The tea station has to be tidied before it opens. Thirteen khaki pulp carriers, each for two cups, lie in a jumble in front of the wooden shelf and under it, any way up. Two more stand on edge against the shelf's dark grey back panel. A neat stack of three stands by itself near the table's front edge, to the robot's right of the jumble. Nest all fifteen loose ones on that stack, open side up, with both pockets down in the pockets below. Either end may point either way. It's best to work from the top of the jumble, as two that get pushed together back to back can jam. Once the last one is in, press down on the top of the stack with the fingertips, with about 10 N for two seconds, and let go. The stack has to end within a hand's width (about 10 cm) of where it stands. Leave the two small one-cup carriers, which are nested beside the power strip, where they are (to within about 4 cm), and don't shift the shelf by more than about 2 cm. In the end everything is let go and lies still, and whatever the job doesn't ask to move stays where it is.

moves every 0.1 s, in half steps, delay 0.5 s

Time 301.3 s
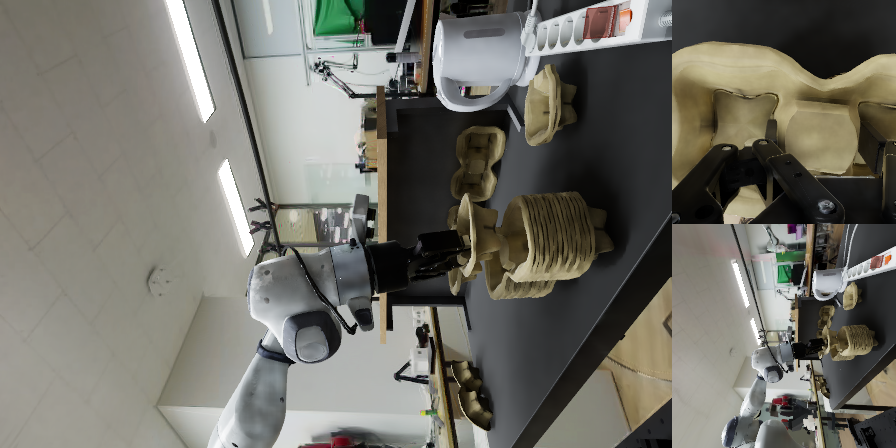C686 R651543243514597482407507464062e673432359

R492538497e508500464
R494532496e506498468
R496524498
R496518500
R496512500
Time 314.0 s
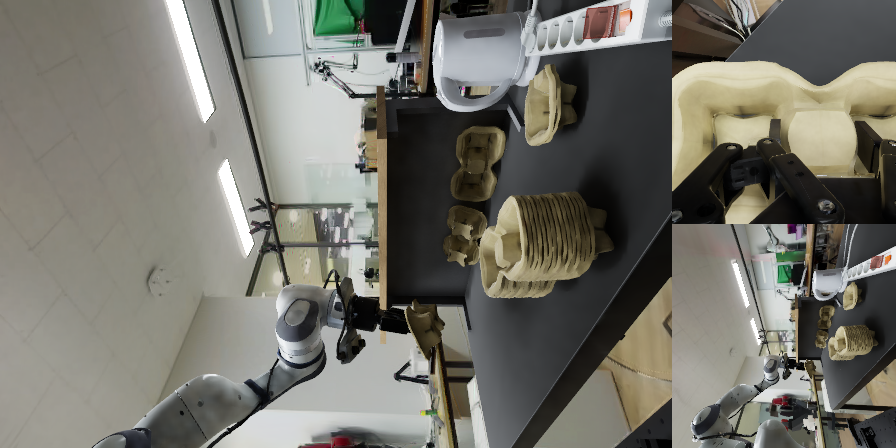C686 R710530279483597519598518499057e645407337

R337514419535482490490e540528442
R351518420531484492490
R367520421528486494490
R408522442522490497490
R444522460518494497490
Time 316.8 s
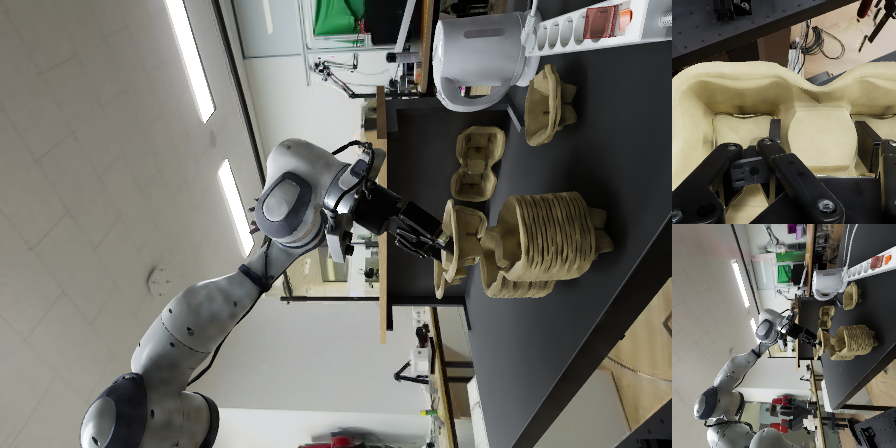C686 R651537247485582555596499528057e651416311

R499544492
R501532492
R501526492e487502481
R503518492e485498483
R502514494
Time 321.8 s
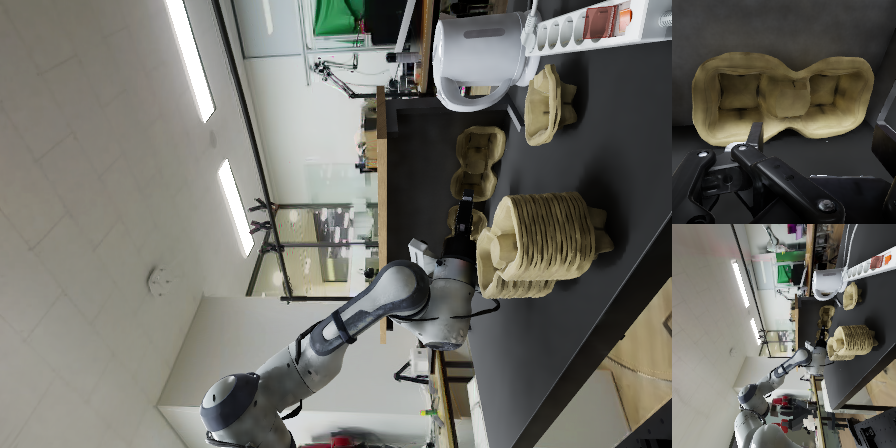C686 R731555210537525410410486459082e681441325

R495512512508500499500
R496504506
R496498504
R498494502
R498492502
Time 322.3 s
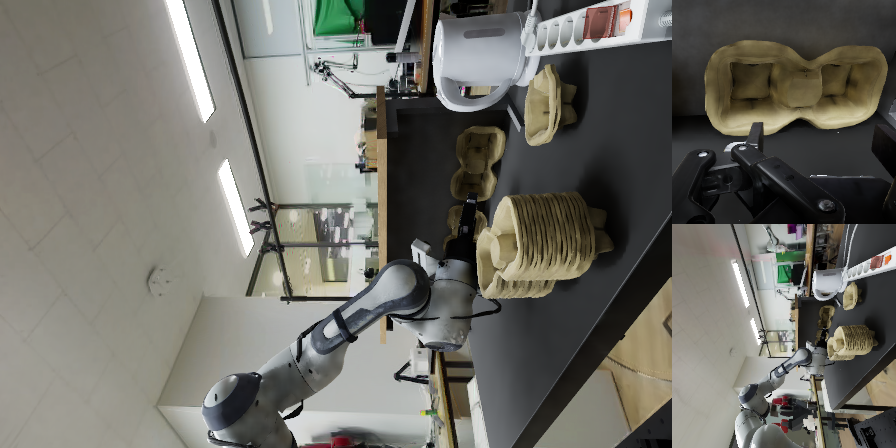C686 R732559212539529413411489457082e681442325

R500492504
R500494504
R498496504
R496498502
R494500502
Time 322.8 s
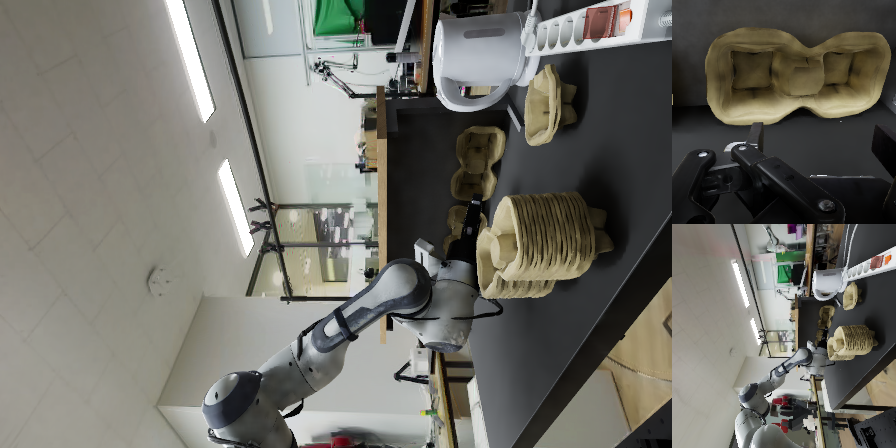C686 R731560212539530413411490457082e681442325

R494500502
R496500502
hold
hold
hold
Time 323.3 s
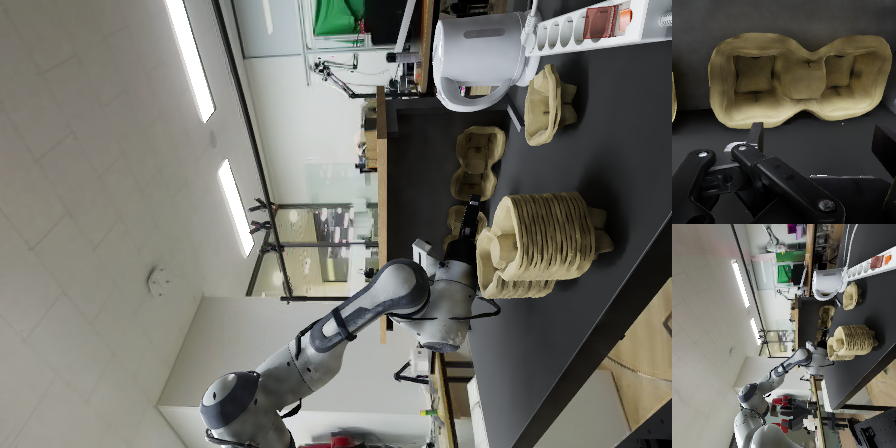C686 R732559213539531413410491457082e680441325

hold
R516502469500496502500
R530504440502496500500
R547510397504494500500
R563520366506494498500
R563534366506496498500
R562552382504496500500
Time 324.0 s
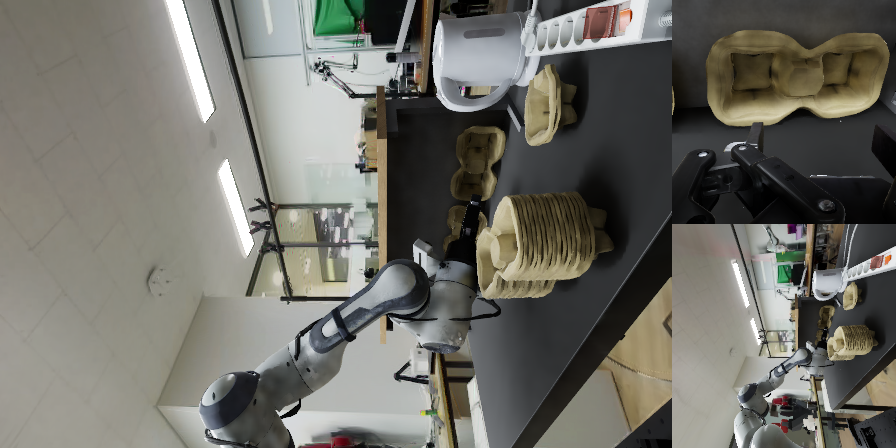C686 R732559212540531414411490456082e680441322

R556564415
R556570443
R550564463
R544556473
R533546480
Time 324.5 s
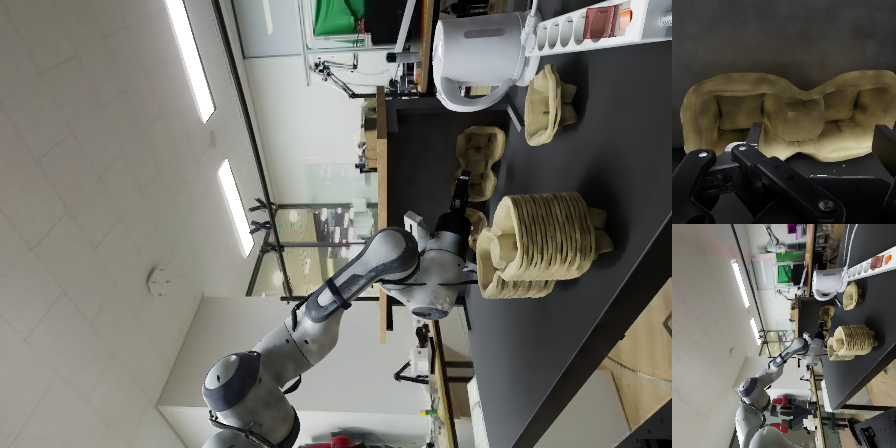C686 R737556193541532415412492454082e679445313

R525538486
R518534493
R516532501
R514532503
R514532503
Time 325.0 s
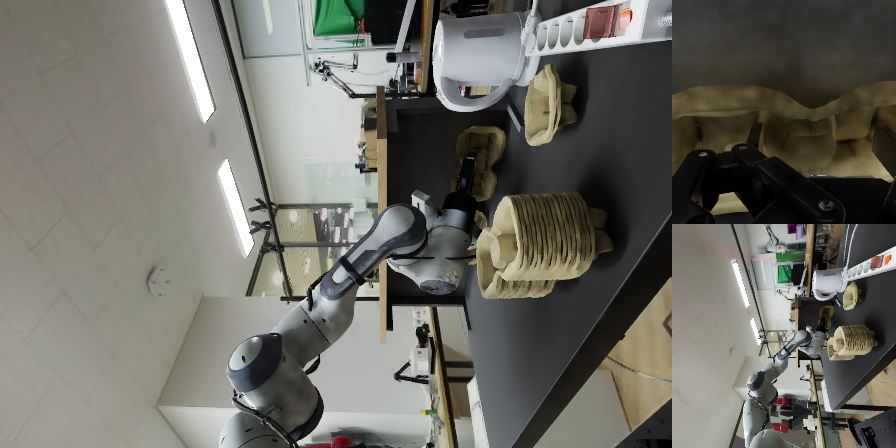C686 R743561185543532415412491453082e680455306

R514530503
R514530501
R514530501504500500460
R512528501502500500460
R510522499502502498460
R504514496500502498460
R502506496500502498460
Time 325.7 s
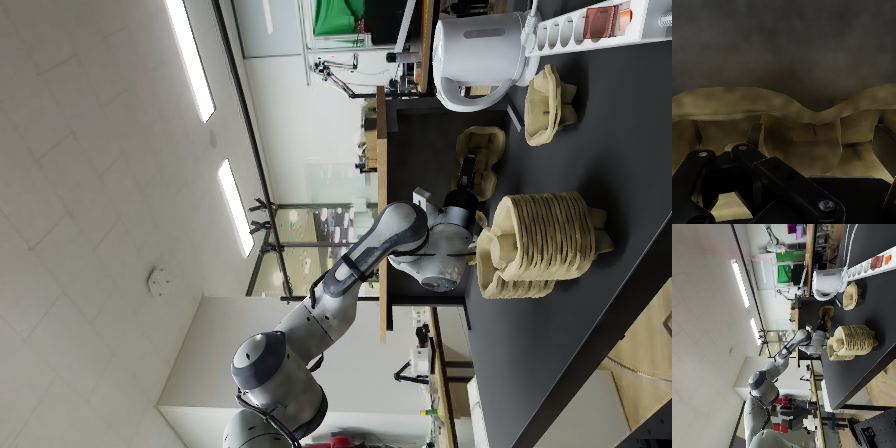C686 R744562185543532416413491452082e681457305

R502506496500502498460
R502506496500502498460
R502506496
R502506496
R502506496
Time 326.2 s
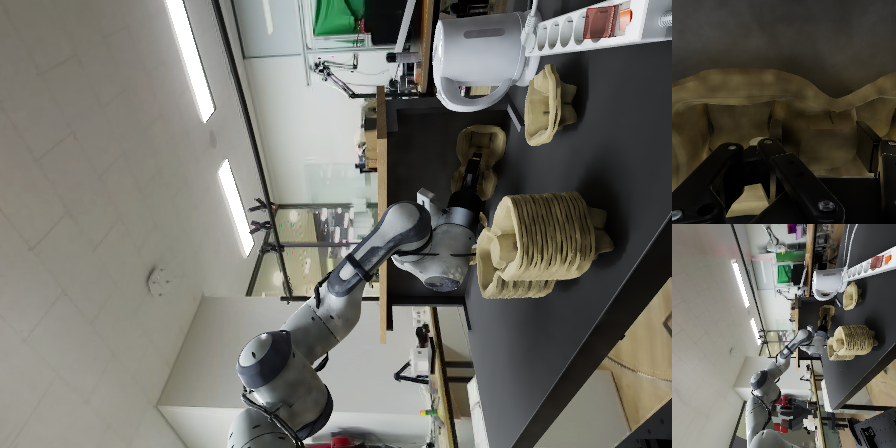C686 R745564185543533416413490452056e681458305

R502506496
R502506496
R502506496
R502506496
R502506496
R502506496
R502506496
R502506496
R502506496
R502506496
R502506496
R502506496
R502506496
R502506496
R496502504
R489498511
R470484532
R450472555
R429460578500504498490
R416446597502506498490
R409438612502510498490
R406432620502516498490
R395430632500526496490
R387430643498532498490e446368591
R380430653498534500490e434366590
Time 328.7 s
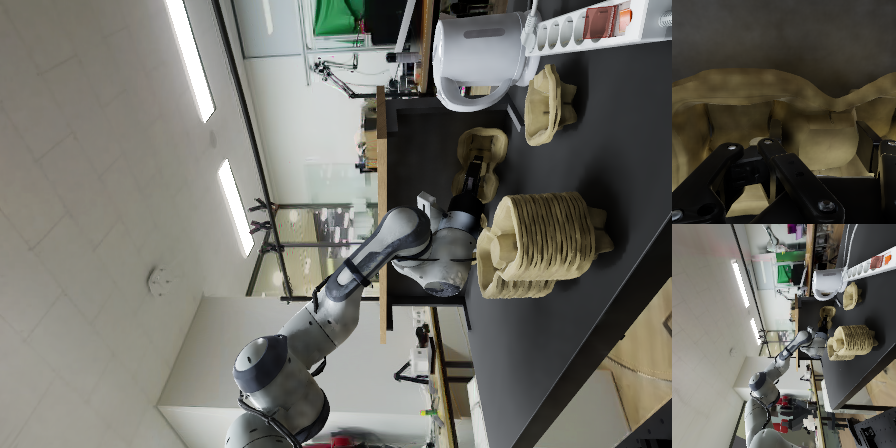C686 R739563192541534416412490453056e681452311

R372430656498534502490
R372404658506532506490
R376378658513532511490
R388346647529526518490
R408366616531516514490
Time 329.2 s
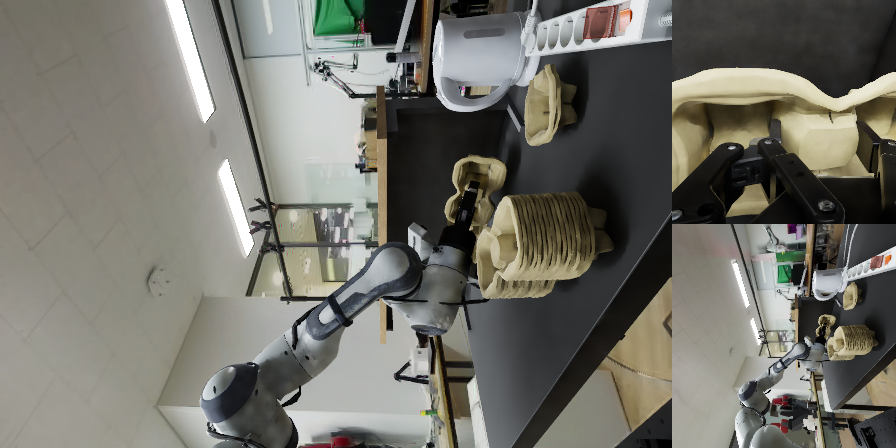C686 R727557210530535411406493466056e677438323

R413366609541510515490
R418404591539506513490
R416412587549504517490
R427438579545502515490
R425432579551500517490
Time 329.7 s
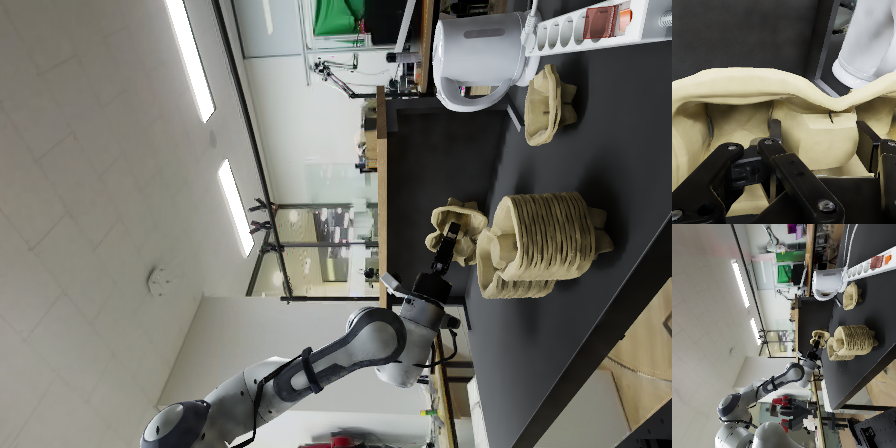C686 R714536232509543410402488484056e656416333

R431448572543498515490
R409450570555498522490
R387454569569498524490e315508474
R360476561580498529490e329516473
R344490552586496528490
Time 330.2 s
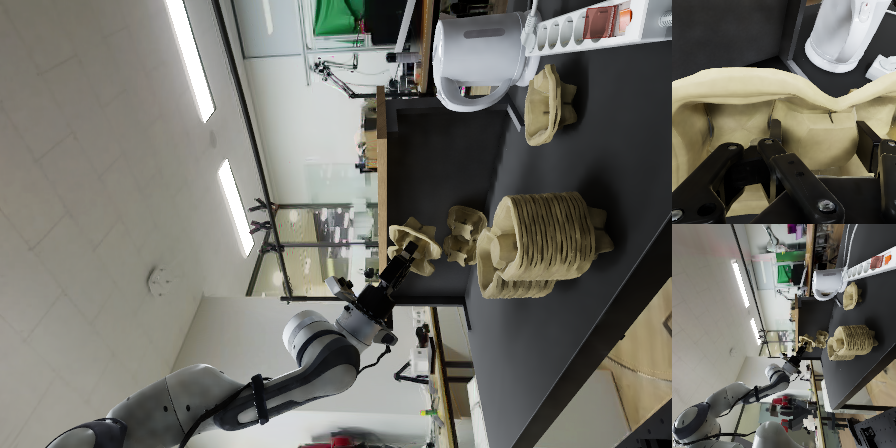C686 R706518240501565424402485485056e624402328

R329526535587496526490
R322558525589496526490
R325590515583494525490
R335608509577494525490
R377596512559494522490
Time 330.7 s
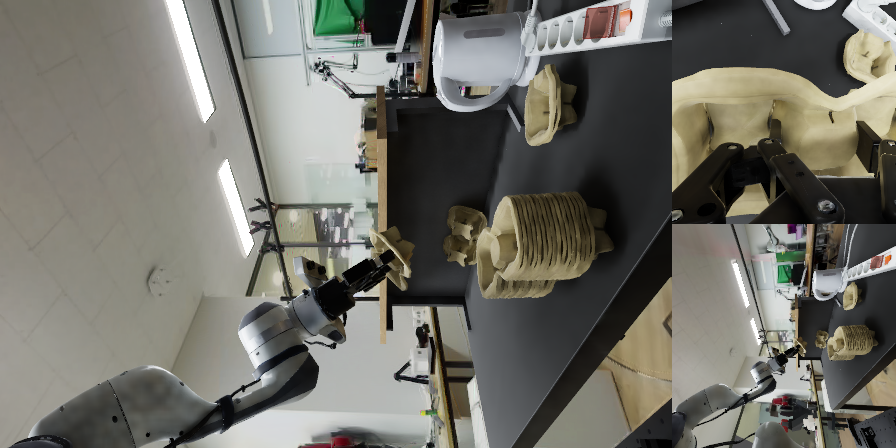C686 R690510245489588453404478481056e604401323

R411578512543494521490
R455544519525492520490
R482522525513492517490
R498514532509492515490
R499514540511492509490
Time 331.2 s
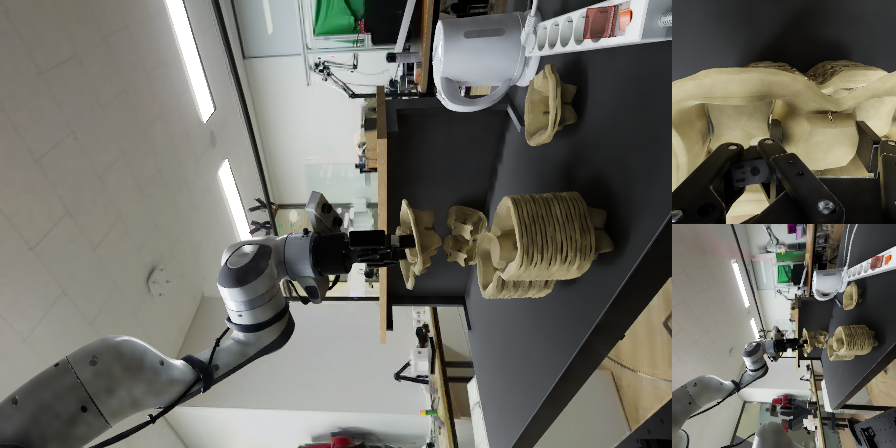C686 R656525240481598503406482471056e599403318

R495516542512494505490e500502496
R491518542514494503490
R491518540514496503490
R496516534510498501490
R500510524506498500490e484502493
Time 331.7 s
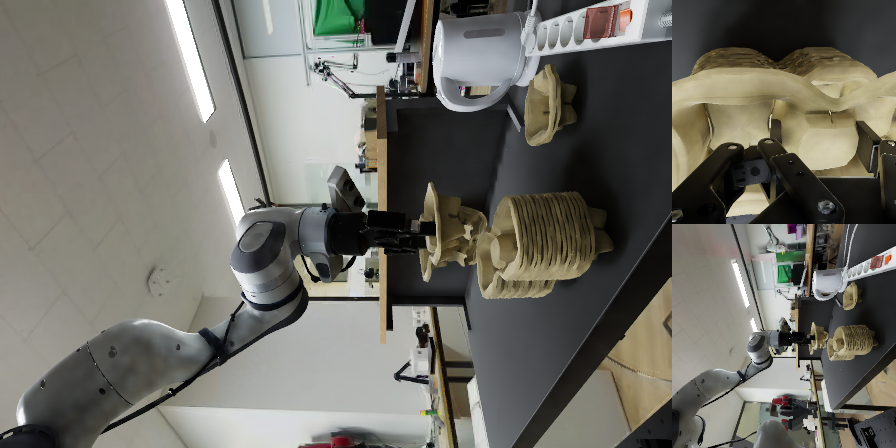C686 R653527238474596505408477469056e609402318

R503504514
R504500506
R506498502
R506498500
R504498498
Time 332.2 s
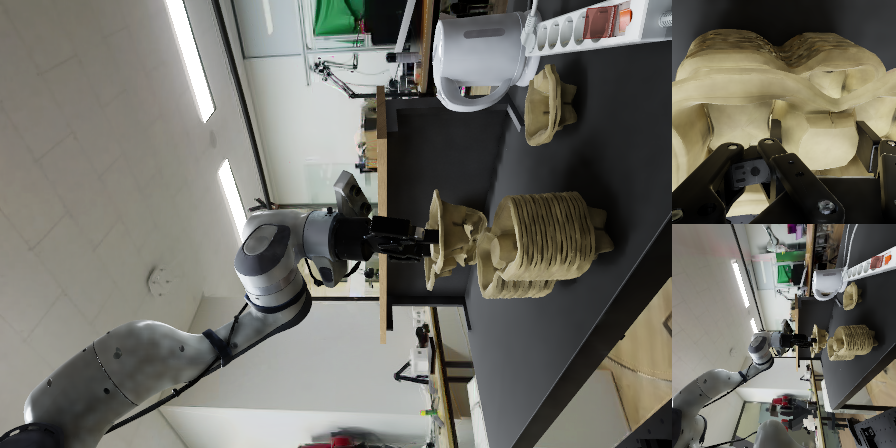C686 R651529242472595510409476466056e610402318

hold
hold
R496498496
R496498496
R496498496
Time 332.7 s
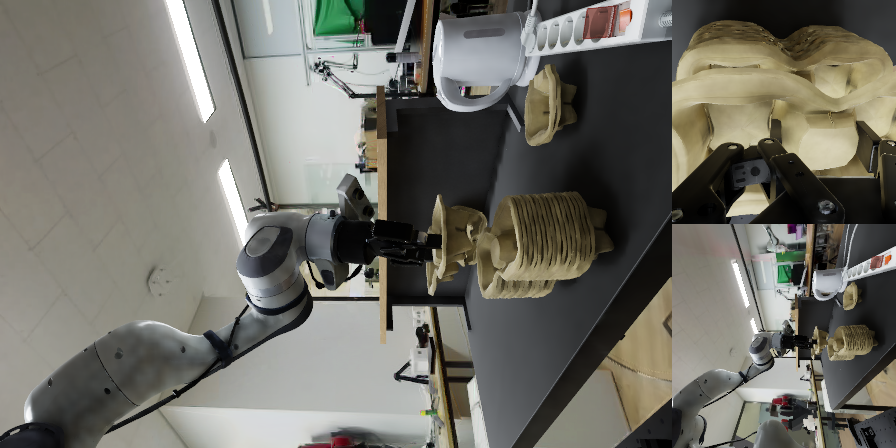C686 R652530244472596511409478465056e609402317

R498498496
hold
hold
hold
R498504500
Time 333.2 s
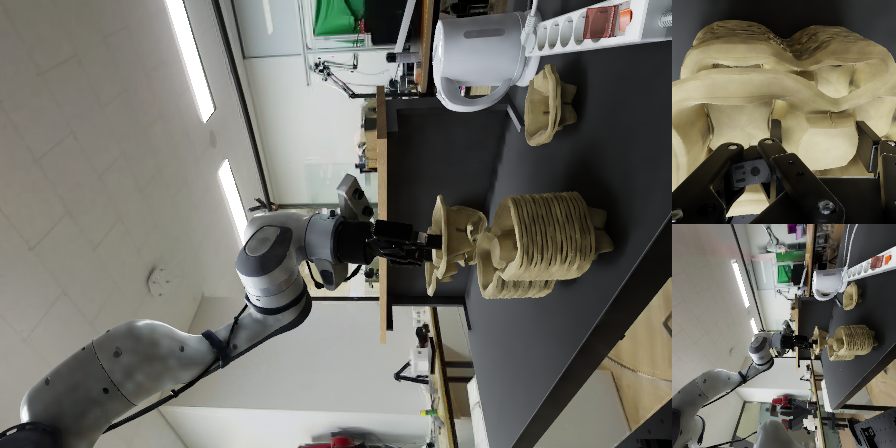C686 R652530244473596511409478465056e608402317

R496508500
R494520502e481506483
R490530503e473510476
R493534508
R499532512502500494490
R503528508502500494490e462512471
R506524504500500494490e464512474
R508528503500500494490
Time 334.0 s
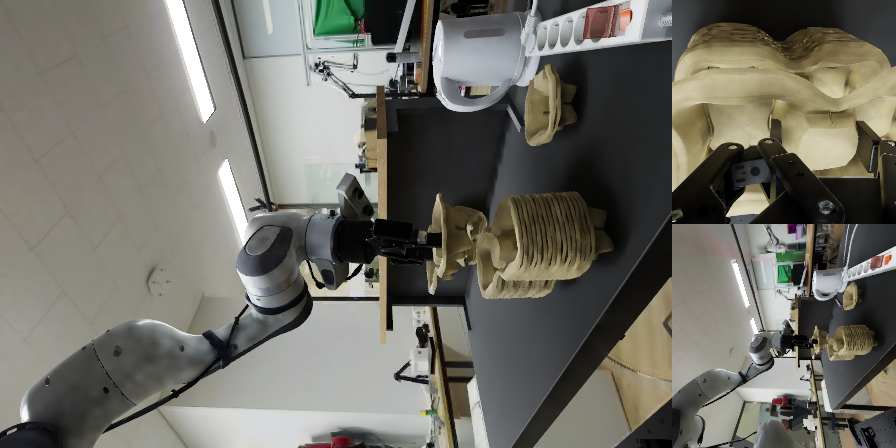C686 R651530242470595509409475466056e607402316

R510532505500500494490
R508536505
R508540503e478518465
R508542501e478518463
R510544501500500494490
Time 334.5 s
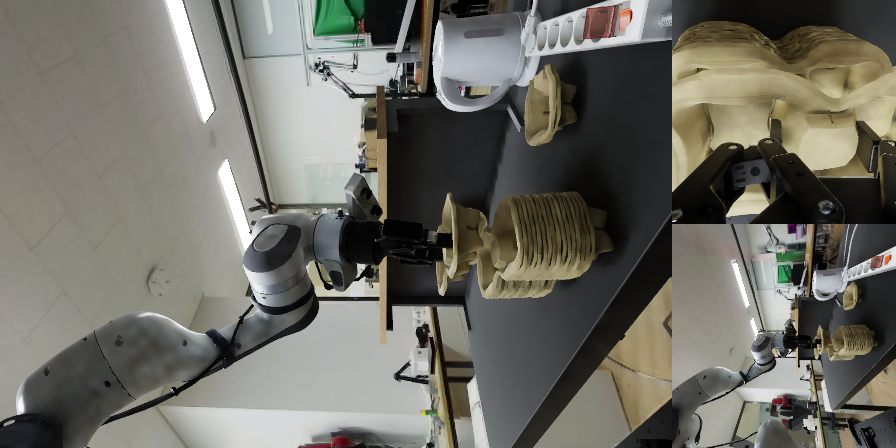C686 R650534243471595510409476466056e603404311

R512542503501500492490
R512538501501500492490
R512538499498500494490
R510540497
R510542497
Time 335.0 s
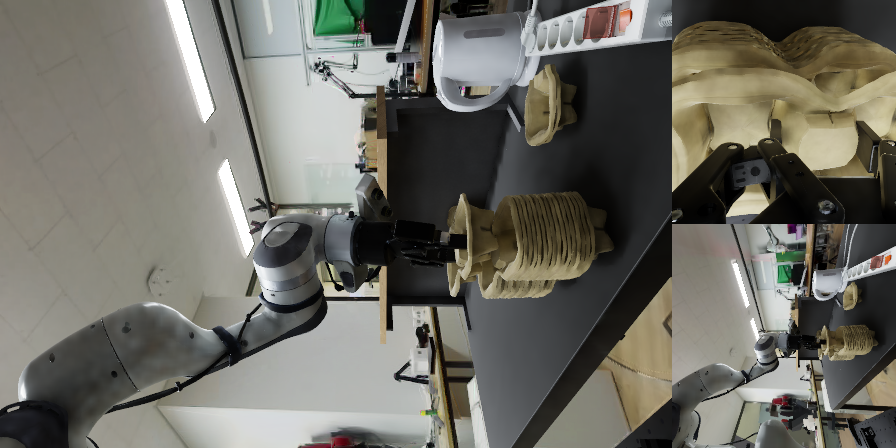C686 R649539244470595510410474466056e600406307

R510542497
R510536497498500494490
R510528497498500494490
R508516495498500494490
R507508492
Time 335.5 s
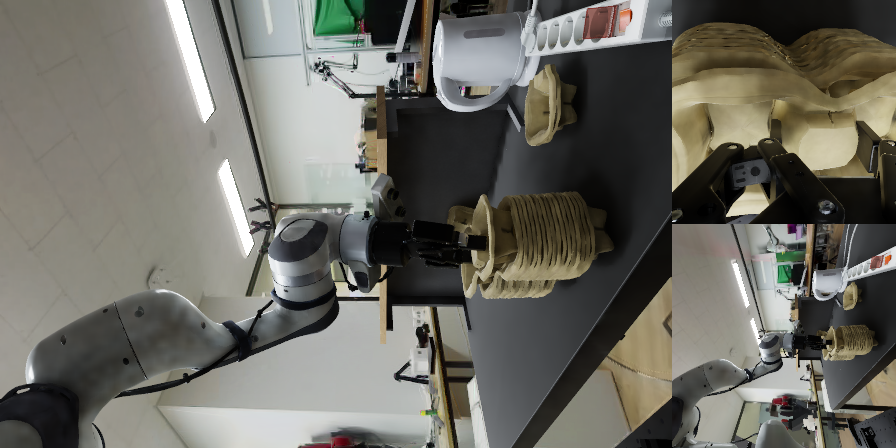C686 R649546244470595510409475465056e598410301

R507506490496500496526
R507506490496500496526
R507506490496500496526
R505504492498500498522
R506488494498500498509
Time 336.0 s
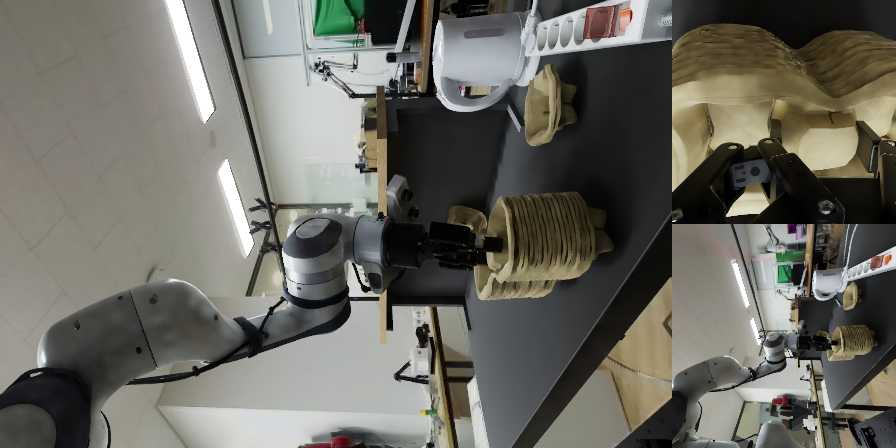C686 R650550245471595511409477465056e597412297

R508472493
R512434493
R515400491e502464568
R526390498494486494500e495460580
R536396506493472490500
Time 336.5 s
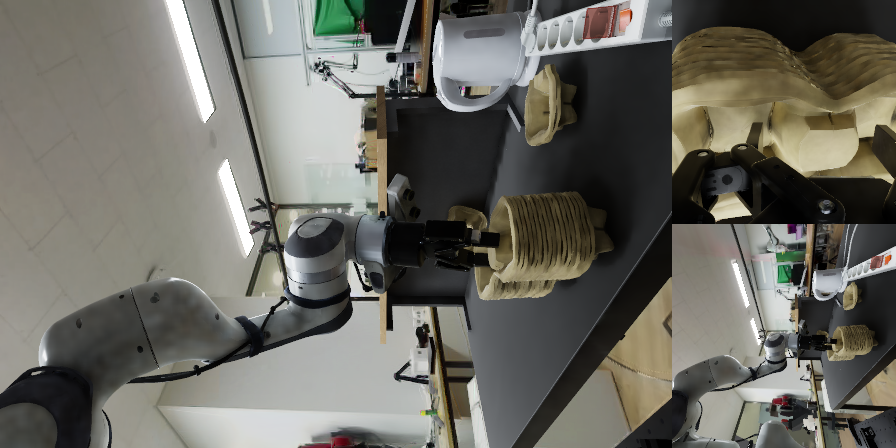C686 R650551245472595511409477465082e597412298

R570424527485446483500
R597452550481426479500
R630476562471408476500e463502520
R648488570465398476500e468510500
R659498576461392479500
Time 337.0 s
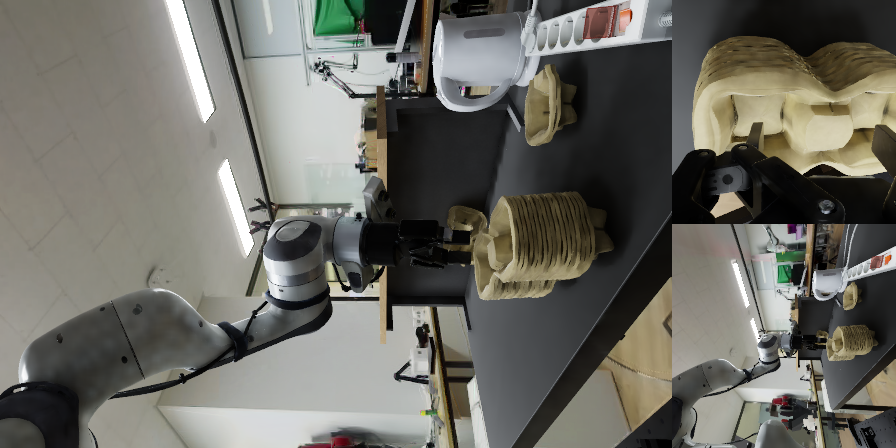C686 R658537242477597504410481462082e594409303

R661502579459390485500
R659512576452392497500
R658522572441396506500
R643536555435412516500
R600544536445438520500
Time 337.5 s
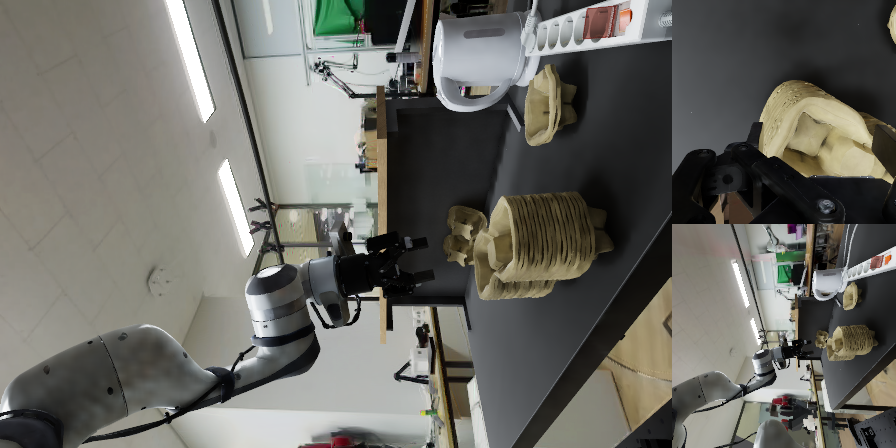C686 R687527250501595470443476421082e594406310

R591540514440448524500
R574532497444458524500
R600542502430450528500
R625556514418442533500
R651574518413446537500
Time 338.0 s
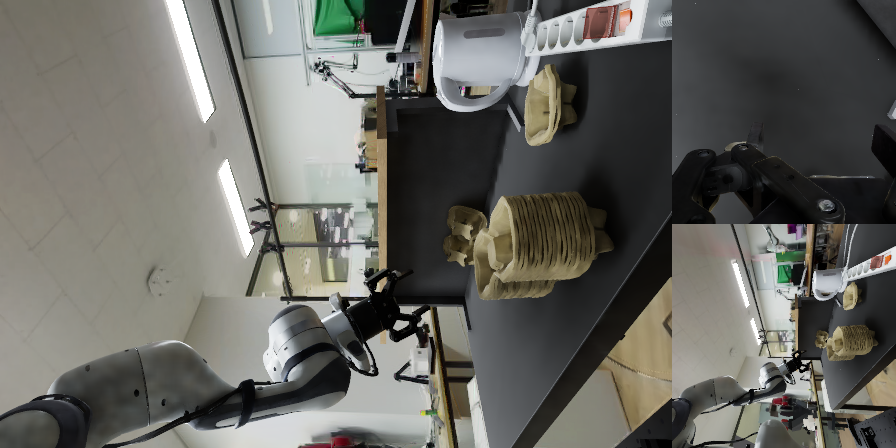C686 R714528264529583453489454412082e609404316

R660592508411456540500
R650602474427478539500
R638604443444498536500
R618598405464520530500
R606586383478532525500
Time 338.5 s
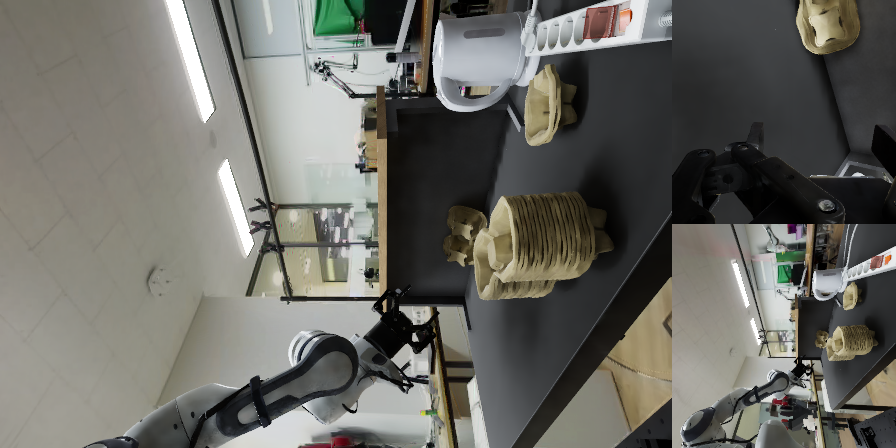C686 R740531271543559432523420445082e648411346

R588576377489534517500
R574568384495534514500
R548562409497528512500e561582420
R526560434497522514500e546568437
R503560460499514514500
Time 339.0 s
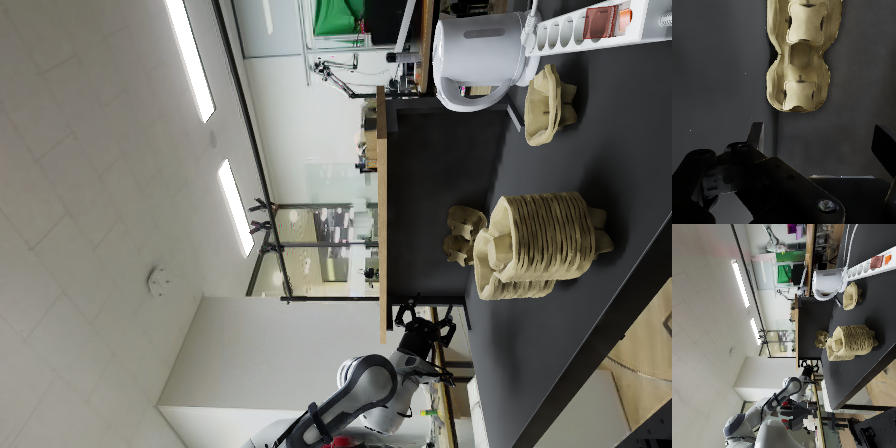C686 R766541267535543417533411468082e672432361

R486560475499508514500
R475560484499506516500
R469560486499506516500
R467558486499506516500
R467558484499506516500
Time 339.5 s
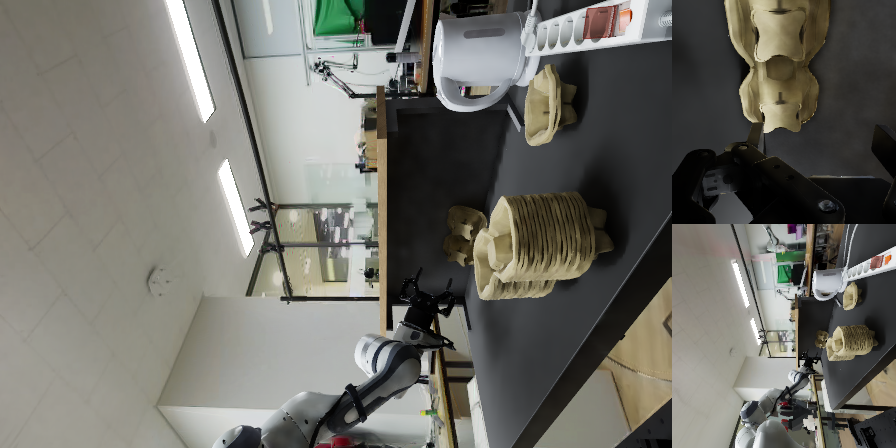C686 R780543253522541412527410465082e683444351

R471552486499506514500
R481538489499504510500
R492518493
R502502496
R504492498
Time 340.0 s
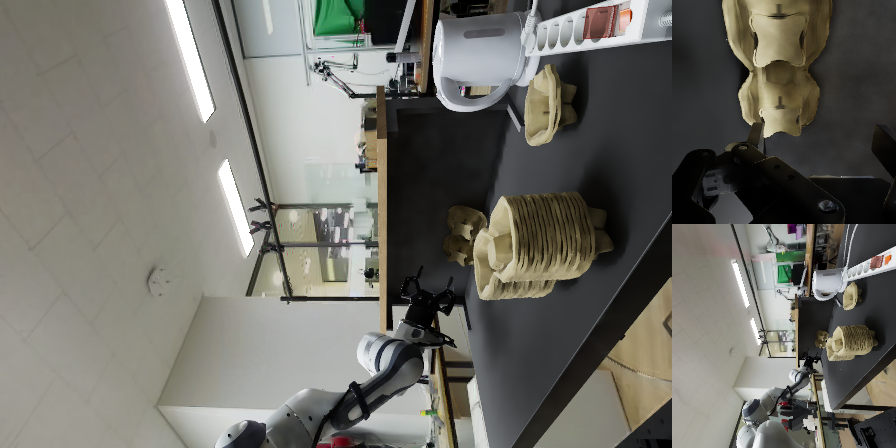C686 R779546252520541411529411465082e684446349

R502490500
R498494502
R496496504
R494498504
R494498504
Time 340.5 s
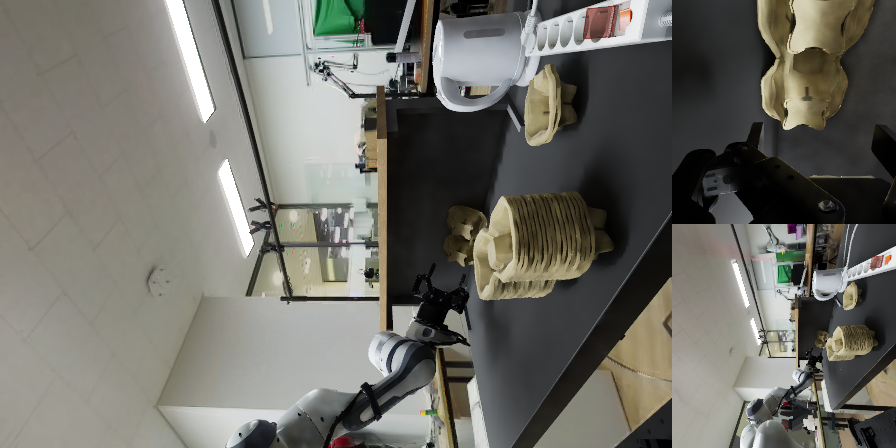C686 R777551250517541411533412466082e686450349

R494498504
R494498504
R494498502
R492500501
R492502501
R492502501
R496500502
hold
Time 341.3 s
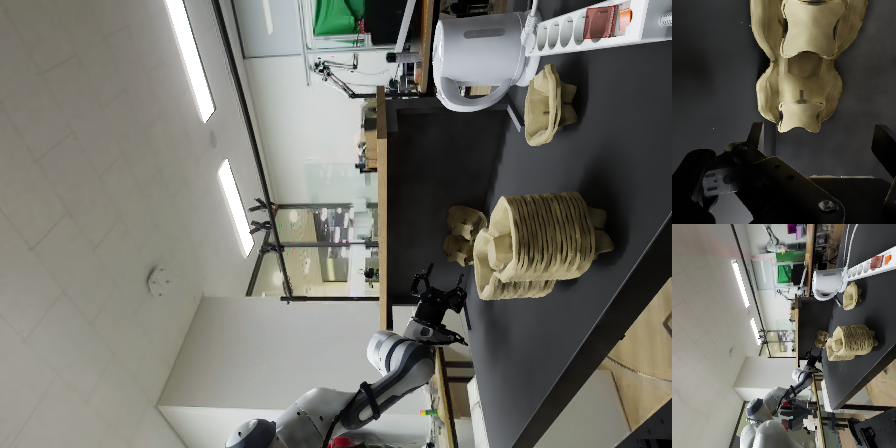C686 R778550251518541411532412465082e686450349

hold
hold
hold
hold
R498512470502498498500
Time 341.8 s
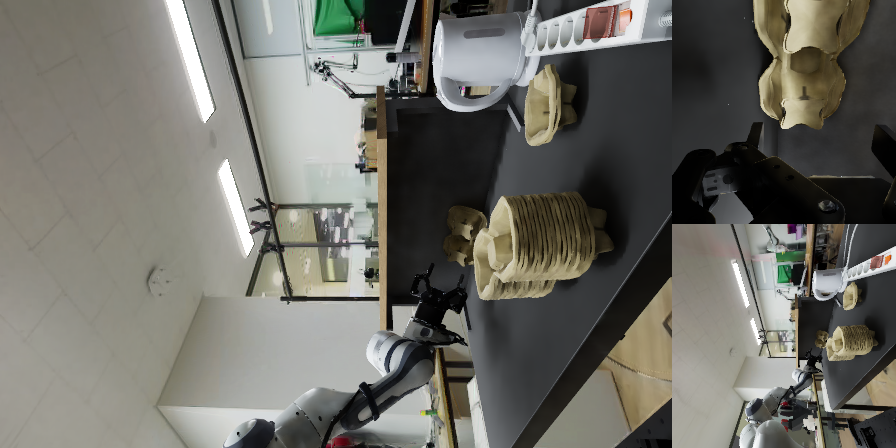C686 R777551251517542411532412465082e685449349

R496524438502496498500
R495542397504494496500
R499558366506490496500
R511562366502490496500
R526560379500490494500
R544554413496490494500e521580427
R554546441494490494500e518576441
R554540463494490494500
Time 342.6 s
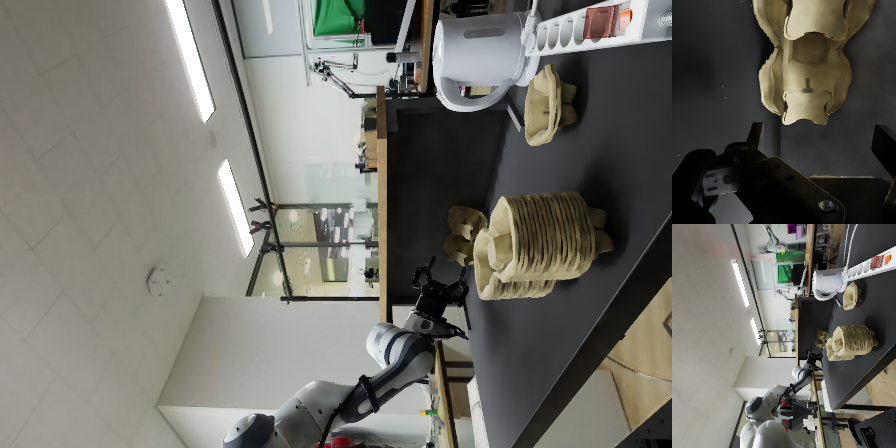C686 R772554238516546412533414461082e687451342

R548532469494492496500
R538524476494492496500
R531522482494492498500
R525518490496494498500
R522514495496494498500
